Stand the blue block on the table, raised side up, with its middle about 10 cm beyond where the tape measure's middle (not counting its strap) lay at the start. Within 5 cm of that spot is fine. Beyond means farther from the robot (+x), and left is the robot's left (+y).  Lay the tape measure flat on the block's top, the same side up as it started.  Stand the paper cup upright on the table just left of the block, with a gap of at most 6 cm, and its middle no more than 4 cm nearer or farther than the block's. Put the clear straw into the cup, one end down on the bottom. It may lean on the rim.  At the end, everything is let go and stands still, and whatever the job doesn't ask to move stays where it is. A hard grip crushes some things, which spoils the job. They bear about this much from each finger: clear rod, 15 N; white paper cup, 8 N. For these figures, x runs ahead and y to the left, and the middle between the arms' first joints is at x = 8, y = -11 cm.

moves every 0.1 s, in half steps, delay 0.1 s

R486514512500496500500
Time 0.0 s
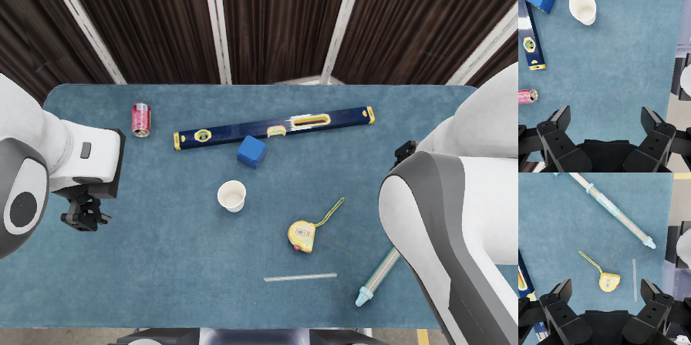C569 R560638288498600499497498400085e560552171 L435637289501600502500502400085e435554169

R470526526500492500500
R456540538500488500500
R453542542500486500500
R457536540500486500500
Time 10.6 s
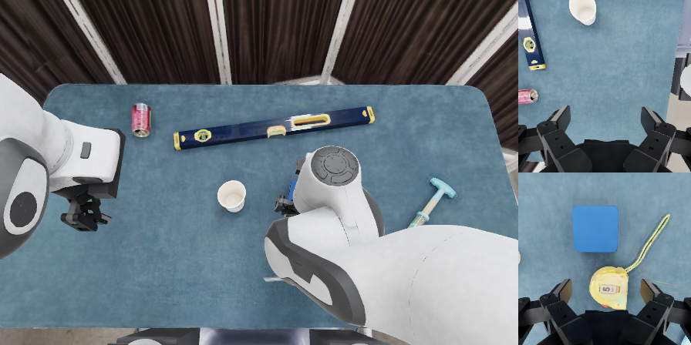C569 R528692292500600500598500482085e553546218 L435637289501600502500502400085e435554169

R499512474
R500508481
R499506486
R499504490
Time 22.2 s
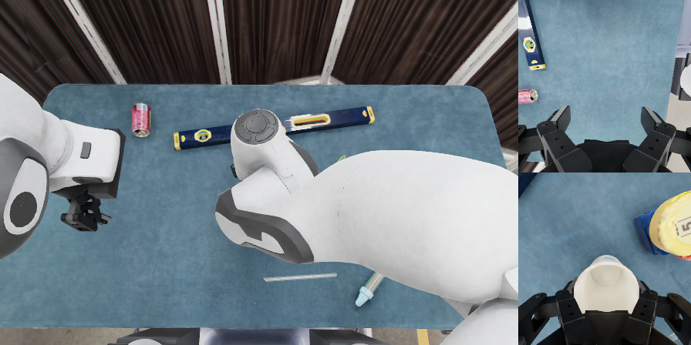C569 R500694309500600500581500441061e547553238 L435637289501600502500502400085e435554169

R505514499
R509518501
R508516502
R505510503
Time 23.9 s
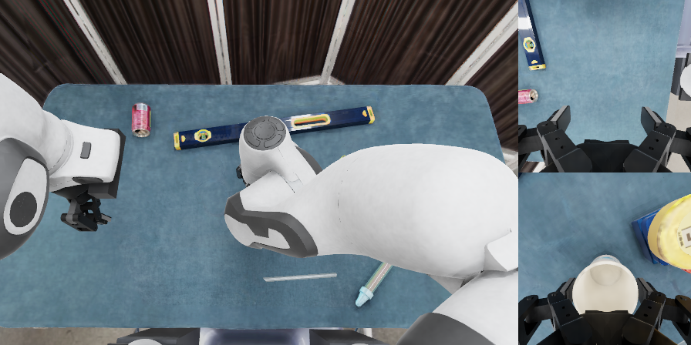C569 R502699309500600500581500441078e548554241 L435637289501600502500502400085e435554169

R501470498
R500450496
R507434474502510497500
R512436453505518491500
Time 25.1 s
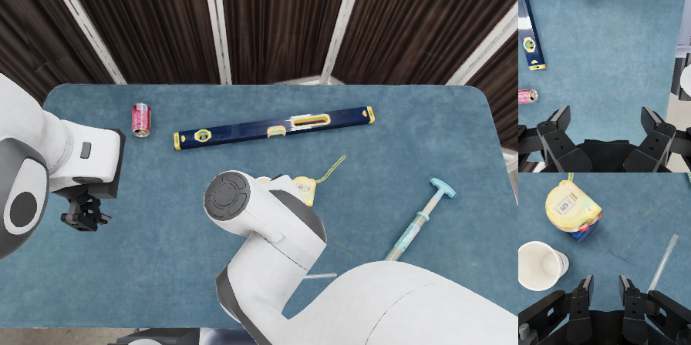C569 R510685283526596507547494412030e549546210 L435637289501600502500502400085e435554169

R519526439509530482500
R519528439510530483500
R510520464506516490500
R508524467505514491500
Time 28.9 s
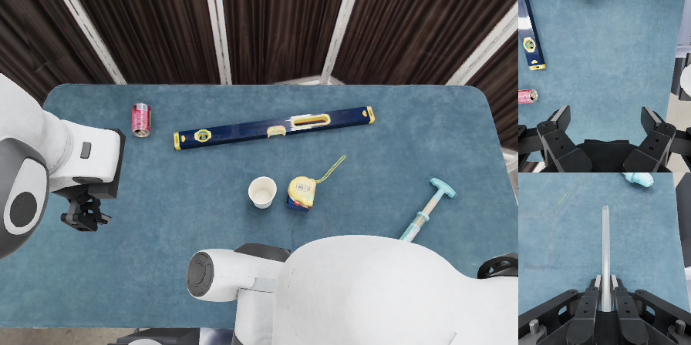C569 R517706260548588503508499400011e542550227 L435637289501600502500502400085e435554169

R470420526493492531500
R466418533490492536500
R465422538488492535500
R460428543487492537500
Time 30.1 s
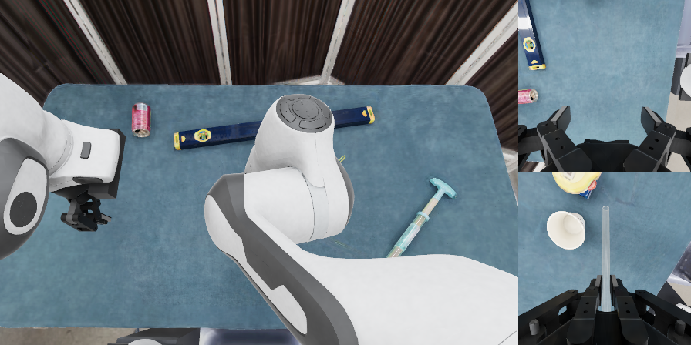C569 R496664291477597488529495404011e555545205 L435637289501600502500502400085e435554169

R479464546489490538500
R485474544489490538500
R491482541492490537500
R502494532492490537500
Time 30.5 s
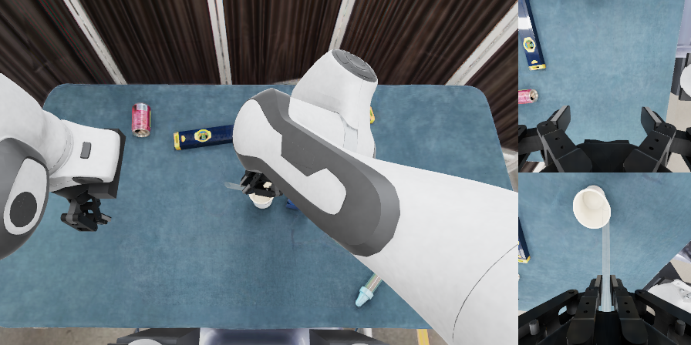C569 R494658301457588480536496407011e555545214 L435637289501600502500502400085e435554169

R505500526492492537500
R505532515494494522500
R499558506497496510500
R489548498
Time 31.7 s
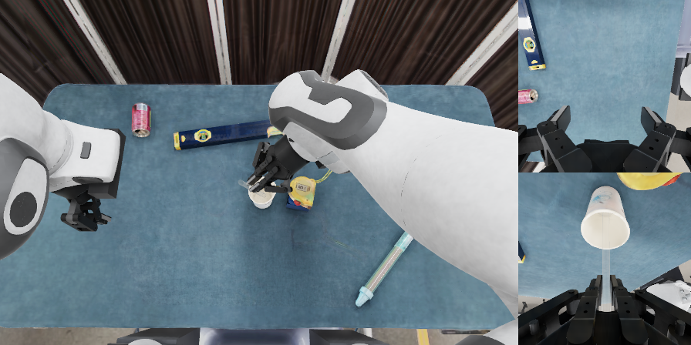C569 R496675307440575472542499409011e552551235 L435637289501600502500502400085e435554169

R493508500
R493508500
R496512500
R496514500
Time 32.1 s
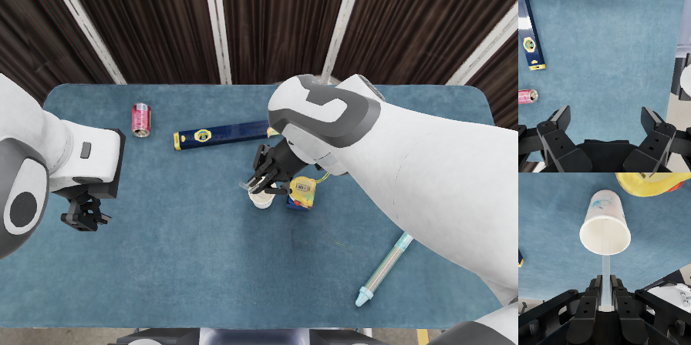C569 R497678307440575472542499409011e551552236 L435637289501600502500502400085e435554169

R493504500
R493498500
R493496500
R494496499
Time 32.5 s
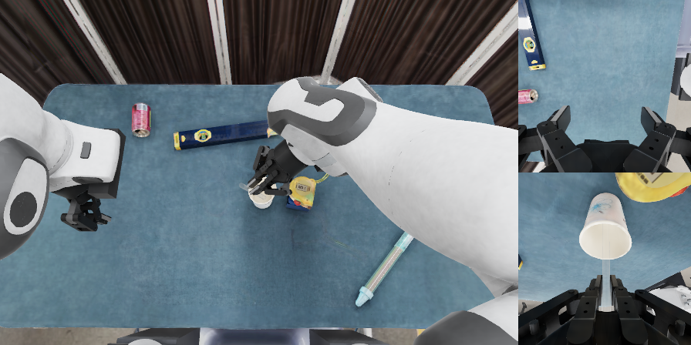C569 R497680307440575472542499409011e551552238 L435637289501600502500502400085e435554169

R494496499
R494496499
R496498500
hold
hold
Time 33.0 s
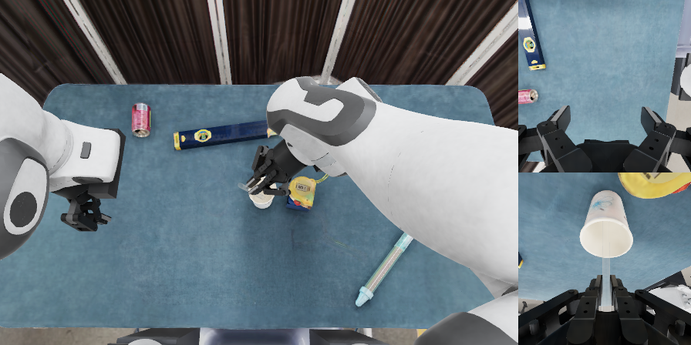C569 R496679307439574472542500409011e551552238 L435637289501600502500502400085e435554169

hold
R500498500500500500534
R502498501500500500534
R503496499500500500530
R504496500500500500521
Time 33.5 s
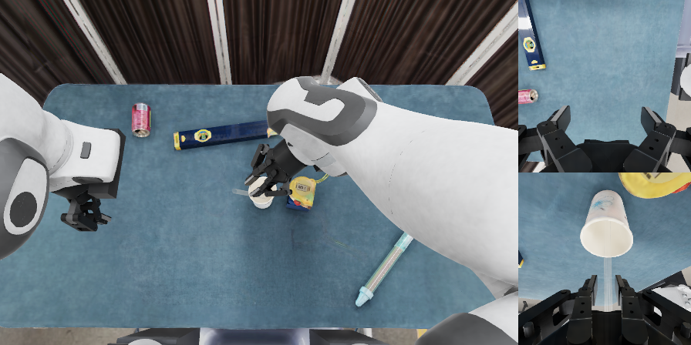C569 R496679307439574472542500409028e551552237 L435637289501600502500502400085e435554169

R513478506500500500512
R523460509
R532442513
R534438514
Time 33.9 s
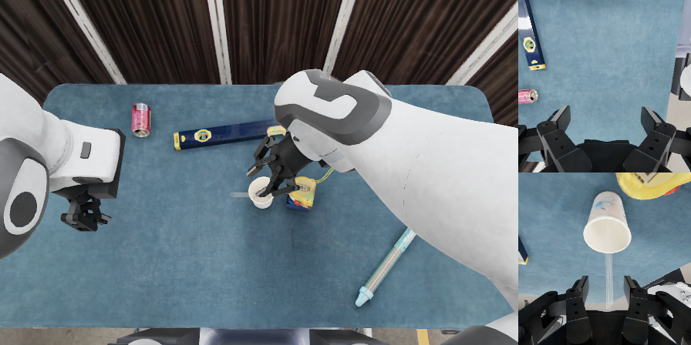C569 R498675308439574473541500409045e552551235 L435637289501600502500502400085e435554169

R530444512
R526450511
R521462508
R519468507
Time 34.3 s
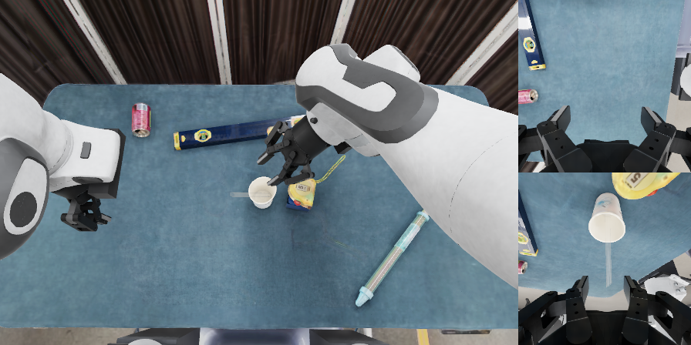C569 R505662311439574473541501409045e555549229 L435637289501600502500502400085e435554169

R514478504
R511484502
R506492501
hold
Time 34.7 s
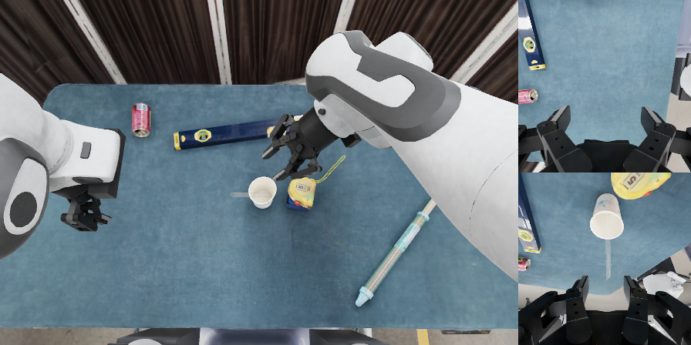C569 R507658312439574473541500409045e556548228 L435637289501600502500502400085e435554169

hold
hold
hold
hold
hold
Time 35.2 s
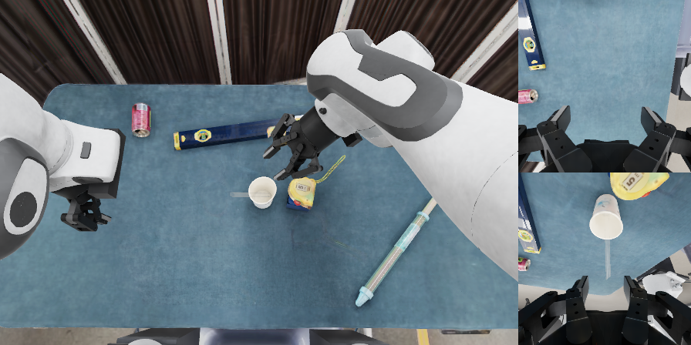C569 R507658312439574472541500409045e556548227 L435637289501600502500502400085e435554169

hold
hold
hold
hold
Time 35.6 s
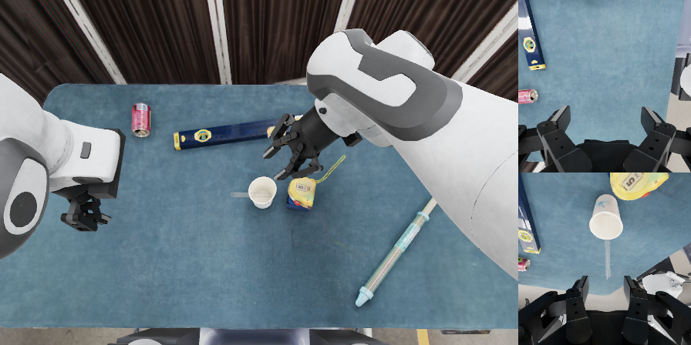C569 R507658312439574472542500409045e556548228 L435637289501600502500502400085e435554169

hold
hold
hold
hold
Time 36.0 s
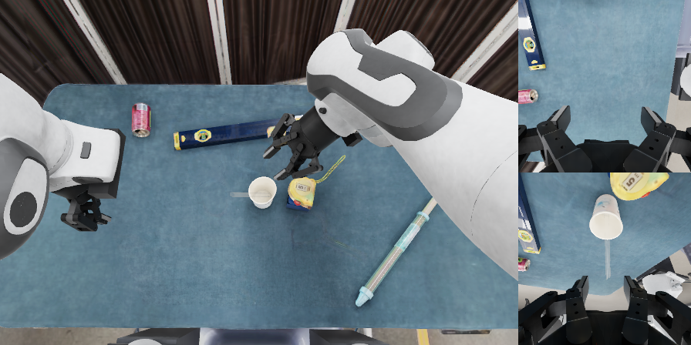C569 R507658312439574472542500409045e556548228 L435637289501600502500502400085e435554169

hold
hold
hold
hold
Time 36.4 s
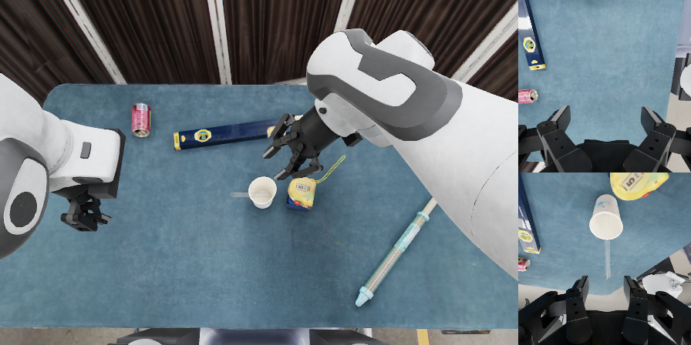C569 R507658312439574472542500409045e556548228 L435637289501600502500502400085e435554169

done
